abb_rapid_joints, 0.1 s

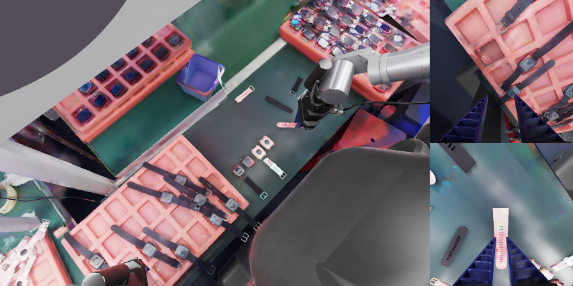R joints -16 -96 52 -108 -82 41 67, 220 -437 42, -1 0 -100, -71 70 0, 18. L joints -16 66 -12 -144 73 105 -32, 207 249 167, 0 0 -100, 87 -49 -1, 44. Camera 176 39 862, 24 -23 -94, -70 -71 0
T_ROB_R: MoveAbsJ [-16.3,-96.3,51.6,-107.8,-81.8,40.8,67.2], vmax, fine, tool0;
T_ROB_R: g_MoveTo 17.8;
T_ROB_L: MoveAbsJ [-16.1,65.8,-12.2,-143.5,72.7,105.2,-32.1], vmax, fine, tool0;
T_ROB_L: g_MoveTo 43.9;

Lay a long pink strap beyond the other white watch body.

T_ROB_R: MoveAbsJ [-20.3,-92.1,50.3,-108.8,-77.0,46.2,81.8], vmax, fine, tool0;
T_ROB_R: g_MoveTo 0.0;
T_ROB_L: g_MoveTo 43.6;
